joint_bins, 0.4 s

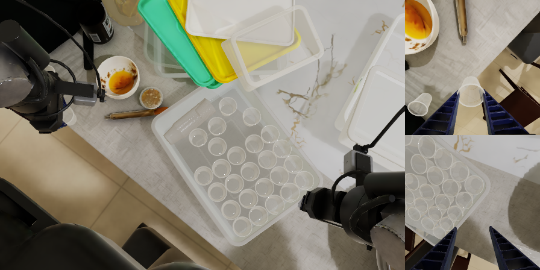R joints -72 -64 64 -115 -88 75 -43, 317 -128 117, 2 23 -97, 34 -92 -21, 55. L joints 32 61 28 -133 68 91 123, 158 418 74, 3 -5 -100, -77 -64 1, 39. Camera 173 41 821, 18 14 -97, 61 -80 0

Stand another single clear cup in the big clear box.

128 128 128 128 128 128 128 139 125 129 127 128 130 129 125 90
